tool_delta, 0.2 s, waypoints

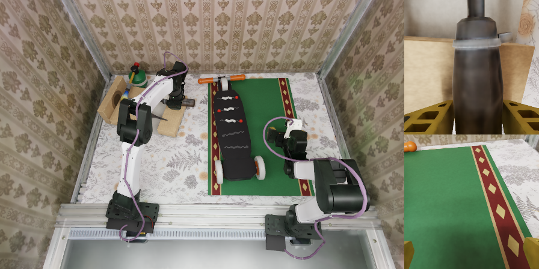R 329 856 495, 11 43 90, 99 1 -12, 93. L -147 866 667, -8 95 30, 12 -29 95, 37. Camera 938, -3 87 49, 100 3 0

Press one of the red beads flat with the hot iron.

R500500500500500500500 L500506493498500500463
